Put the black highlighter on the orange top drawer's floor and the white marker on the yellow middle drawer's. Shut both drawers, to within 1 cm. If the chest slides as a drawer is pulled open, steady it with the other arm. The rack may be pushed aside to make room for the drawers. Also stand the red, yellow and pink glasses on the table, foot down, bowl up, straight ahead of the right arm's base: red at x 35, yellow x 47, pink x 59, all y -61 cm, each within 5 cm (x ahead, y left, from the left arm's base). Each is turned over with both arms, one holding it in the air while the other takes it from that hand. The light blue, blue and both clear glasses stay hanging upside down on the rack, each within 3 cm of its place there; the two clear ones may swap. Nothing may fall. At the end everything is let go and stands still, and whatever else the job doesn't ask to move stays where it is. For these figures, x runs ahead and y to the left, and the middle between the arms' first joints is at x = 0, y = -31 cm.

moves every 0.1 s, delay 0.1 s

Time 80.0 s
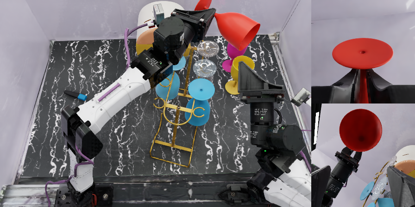C560 R554634358504453588540581542091 L533622402547493588498400493010

R498490507504500504500
R489488519504500504500
R482487529503500504500
R487485523504500504500
R490480524504499505500
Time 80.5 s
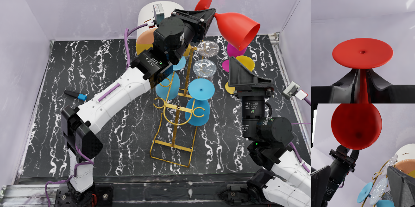C560 R548636365502454589542581541091 L534622402547493588498400493010

R495476523504499505500
R499470519505499506500
R500473522504499505500
R502478520502498504500
R506477519502499504500
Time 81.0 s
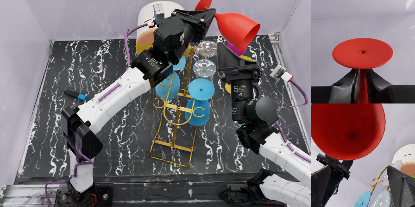C560 R543634376501456590543581540091 L534622402547493588498400493010

R505481512502498504500
R507483511501499503500
R511483513500500502500
R514481513501502503500
R513482510501502503500
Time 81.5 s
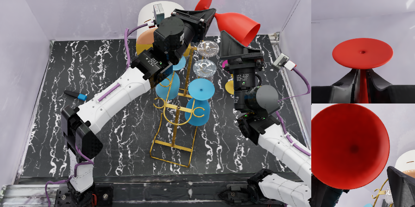C560 R546630382502454589542581541091 L534622402547493588498400493010

R508488504501501503500
R506491502
R506491501
R506491501
R506491501501501502496
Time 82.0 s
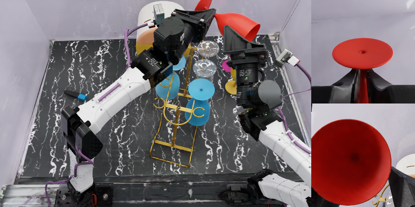C560 R547628383503454589542581541091 L534623402547493588498400493010

R505491501
R505492501
R504495501
R502499501
hold
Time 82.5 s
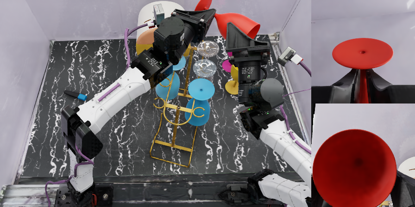C560 R548625384504453588541581542087 L534623402547493588498400493010

R501501500499501501494
R501500500500501501494
hold
hold
hold
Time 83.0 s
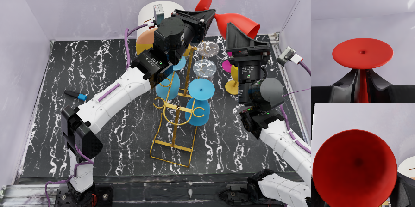C560 R548626384504453588541582541082 L534623402547494588499400494010

hold
R502500500500501500460
R501500500500501500460
R501500500500501500460
R501500500500501500460
R502500500500501500460
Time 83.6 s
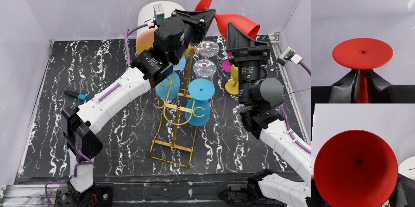C560 R548626384504453588541582541079 L534623402547494588499400494010

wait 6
L500499500501500499535
L500499500501501499535
L500499500501500499532
R497500499 L501505501
R495500499501497499490 L503512503498500503500
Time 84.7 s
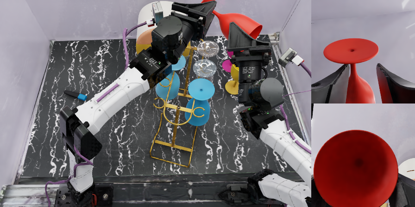C560 R550626384508454588540583539079 L533619401547489588495401490044

R495500499500497498490 L504514503497500503500
R495500499500497498490 L503513503497500503500
R495500499500497498490 L503512503497500503500
R495500499 L503511503498500503500
R497500499 L499510496
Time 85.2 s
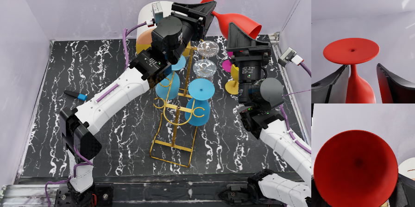C560 R549626384507454588541582540079 L533620401547490588496401491045

L495507489500500502500
L484507481502501506517
L473496473506502507517
R502505499496500496490 L463481486513504511512
R504512498491499490490 L459473502518506514500
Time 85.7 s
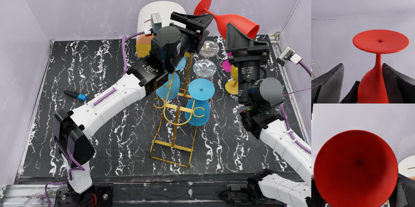C560 R548626384504454589541582540079 L530630397550499587505400496061

R512512493488498486490 L462474523520506514500
R521508488488499483490 L466486537519506515500
R522503486489499484490 L477491534517507514500
R522502484489497483490 L482495531518510510500
R520506484487496482490 L483500530518511507500
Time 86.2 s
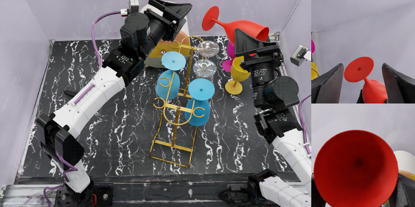C560 R556628380498464593553579532079 L515624405555493583519404479061

R518510487487496483490 L484502527517511505500
R516511488488497484490 L483515524513509502500
R514510489489497484490 L485527521509508500500
R517509489490498484490 L485536520506508498500
R518508490491498485490 L484537520503505496500
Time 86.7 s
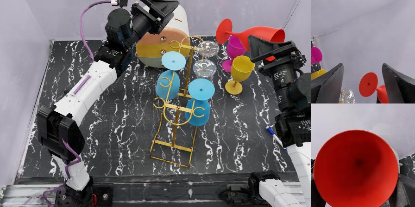C560 R565630375492477597567571522079 L507629413563486577519408467061

R516508490492499485490 L484534519500503494500
R514509491493499485490 L485535517498501493500
R509507494495498488490 L488526514499500493500
R511509495495499488490 L488529515497498492500
R512510496494500488490 L486532516496497492500
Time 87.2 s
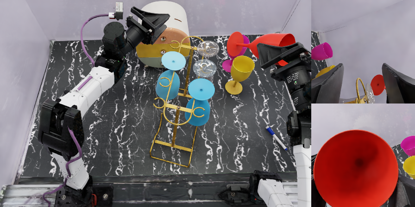C560 R573634373489489599577562515079 L501644418564487576515405471061

R514511497494501486490 L484538517494496492500
R512507498495501488490 L486532517495496493500
R511511501494501488490 L486534518494495493500
R512515502493502488490 L486534517494495492500
R513519503492502487490 L484540517492494492500
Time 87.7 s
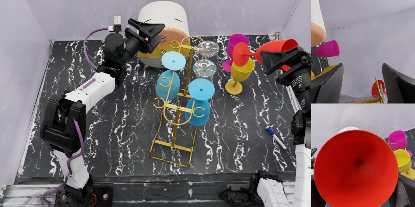C560 R576638370488499599584553511079 L498658421562490578509402481061

R513516504494503489490 L484534517494494493500
R512519506493502488490 L484536517493493493500
R511521506492502487490 L484536516493493493500
R511526507491502486490 L484540516492492493500
R511534509488502485490 L485540516492493495500
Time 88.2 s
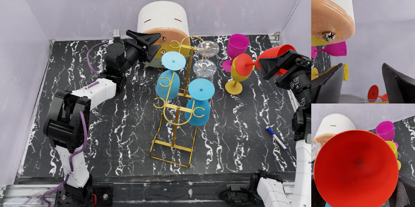C560 R579647372488511599590543506079 L495672423559496581503400493061

R511540511487502483490 L486537515493493497500
R510535510488503486490 L488525512496495498500
R509541511487503485490 L490513510499495499500
R510547512486503485490 L491507509501496499500
R509545511487503486490 L492505509502496500500
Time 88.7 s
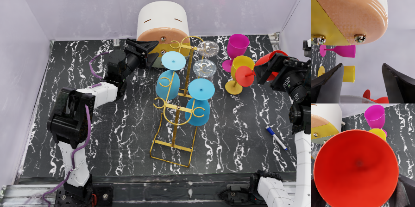C560 R580658374488527596596529504079 L493683425556503583501400502061

R509550512485503486490 L492505508501497500500
R510550512485503485490 L492506508501497500500
R509545511487503486490 L492506508501497500500
R509549512487502486490 L492506508501497500500
R508550512487502486490 L493506508
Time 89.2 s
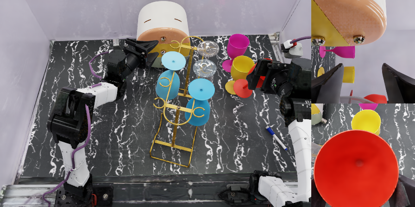C560 R579674378491544589599516502079 L492683425555502583501400502061

R507545512488502487490 L496504505
R505546514490501487490 L498500503
R505544515492501488490 L500497501
R505539514495501490490 L501496500
R505535513497502492490 L501497500
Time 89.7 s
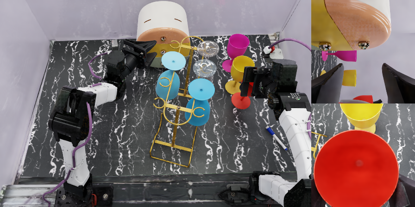C560 R578691380493559580600506504079 L491685427553502585501400502061

R505528511500502494490 L501498500
R505524510502502495490 L501498500
R505519509502502495490
R505517508502502496490 L501498500
R504514507502502496490
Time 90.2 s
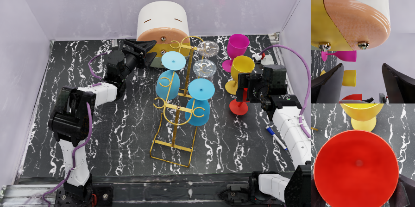C560 R578701381494563577600503505079 L491685427553502585501400501061

R504513505501503497490
R504513504501503497490
R505512504501503497490
R505513502500503497490
R505513501499503497490
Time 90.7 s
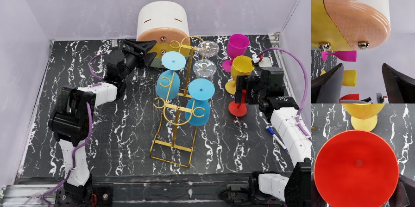C560 R578705381494564577600503505079 L491685427553502585501400501061

R505511502500503497490
R505510502500503497490
R505508503500503497490
R505506503501503497490
R505506503501503497490
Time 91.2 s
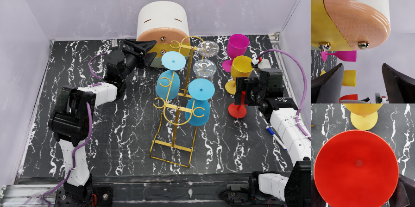C560 R578706381494565576600503505079 L491685427553502585501400501061

R505505503501503497490
R505505503501503497490
R504503503
R503501502
hold
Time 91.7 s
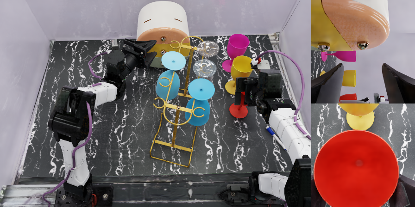C560 R579708382498564577600500503079 L491685427553501585501400501061

hold
hold
hold
hold
R499500499499499501514 L505502501499503500500
R499500499499499501513 L510504503498506500500
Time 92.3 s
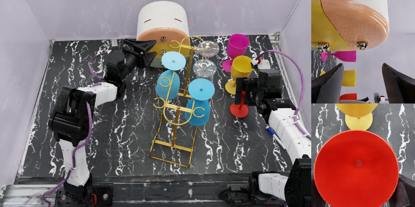C560 R579708382499564577600499502079 L491684427553501585501400501061

R499500499499499501512 L516506512498508500500
L522511519497510501500
R500501493497500500500 L523515521496509501500
R499501487495500500500 L523516519496508501500
R499494475493499500500 L516513512496505501500
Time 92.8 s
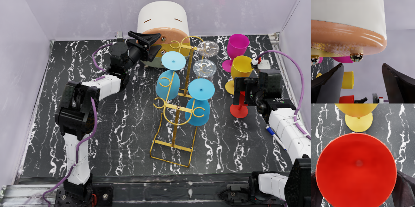C560 R579708381499565576600499502091 L497683435559500581500400499061

R500486465492500500500 L511509508497503501500
R499472460495499500500 L507509502498502501500
R499463460496499500500 L506509499498502500500
R498463463497498500500 L504510499
R498468460496495500500 L504511499
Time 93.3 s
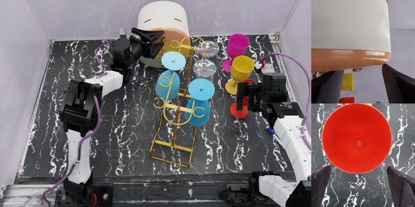C560 R579700370499567574600499502091 L498683437560500580500400499061

R498473455496492500500 L504510499
R498478457496491500500 L504510499
R506488460496485498460 L503509499
R513499464495480496460 L502506499
R522515473492479495466 L500502499499501500470
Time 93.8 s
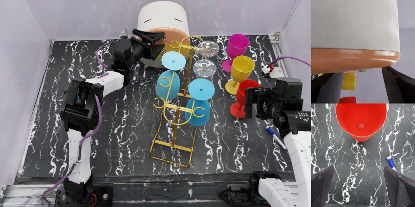C560 R581692359494568573600498510067 L499685437561501579501400501061

R524523481490478494493 L500500500500500500470
R522529487490477495500 L499500500500500500478
R521534489488478496500 L499500500500500500467
R522538490487479497500 L499500500500500500468
R522538489487481497500 L500502500499500500478
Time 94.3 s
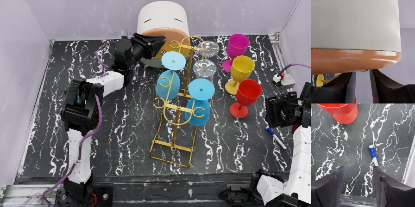C560 R595699354490576564597493525047 L499685437561501579501400500022

R514528490491484498500 L500502500499500500478
R514526488492485500500 L499501498499500500478
R515528486492486502500 L499500496
R518531485490487504500 L499500495500500500490
R515528484491491505500 L499499490
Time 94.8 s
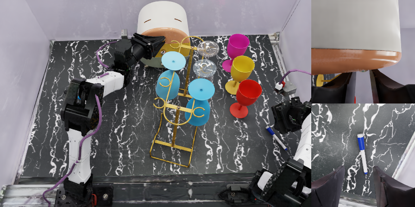C560 R606711352485584552592492538047 L499685437561501579501400500022

R508523485492492507500 L499499484
R500512489496496506500 L499498476501499500490
R495506492497498507500 L498497470
R491501495499499506500 L498497462
R489500496499499506500 L498496458
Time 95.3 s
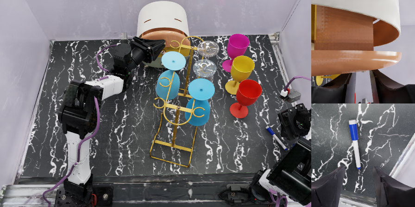C560 R612718349482588545591497542047 L499685431562500579500400500022

R490500496499499506500 L498496466
R490500496499499506500 L498496470
R490500496499499506500 L499496473
R491500496499499505500 L499497472
R493499497499499504500 L499497474
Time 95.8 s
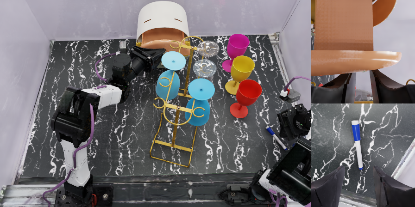C560 R611718348480587544591500542047 L499685420562500579500400500022

R496499498 L499497478
L499497483
R501498501 L499497485
R502498502 L500498486499499500490
R502498502 L500499485
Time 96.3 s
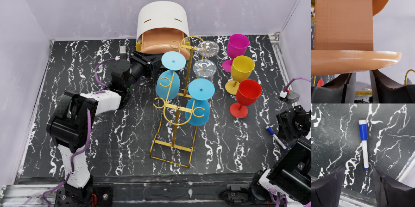C560 R609718347476587543590504543047 L499685414562500579500400500022

R502498502 L500499484499500501490
R502498502 L500500484
R502498502 L500500486
R502499501 L500500489
L500500491
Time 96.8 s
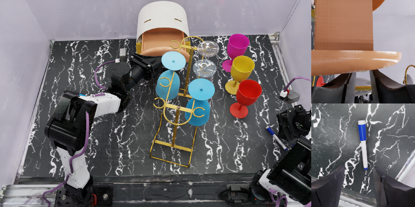C560 R609718347477587543590503543047 L500685412561500579500400500022

L500500492
L500500492
L500500492
L500499493
L500500496
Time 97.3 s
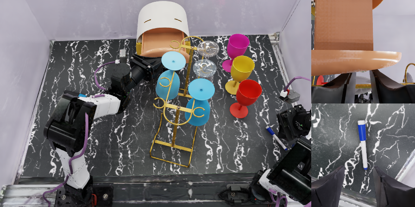C560 R609718347477587543590503543047 L500685410561500579500400500022

hold
hold
hold
hold
L500500500500500500532
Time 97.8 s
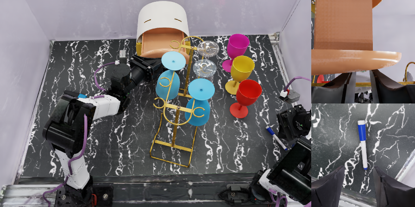C560 R609718347477587543590503543047 L500685410561501579501400501022

L500500500500500500532
L500499500500500500530
L499496501
L498494501
L498493501
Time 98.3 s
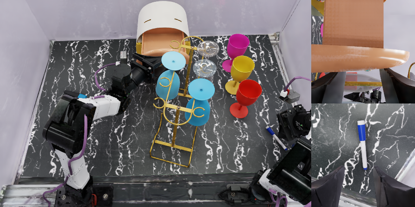C560 R609717348477587544590503543047 L500686409562504579502400503053

L499493501
L499493501
L499494501
L493496500501500500500
L487499499
L478505495498497505500
L470511492495494508500
L468513488493491513500
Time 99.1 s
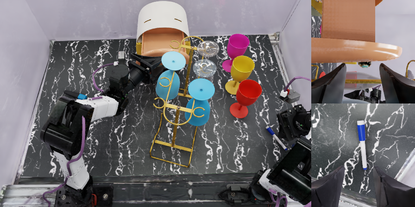C560 R610717348477587544590502543047 L496686407561504580504400502053

L470515485491489516500
L467522487489486519500
L461530491486483521500
L457539494483481522500
L455544495481480523500
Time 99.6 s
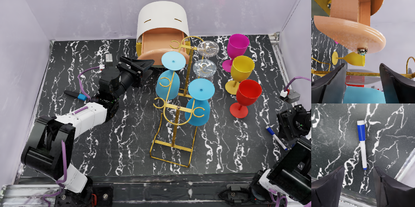C560 R610717348477587544590502543047 L487683402550514586517402506053

L451547494481479524500
L448547493481479524500
L446545492481479524500
L446544492481479524500
L446542492481479524500
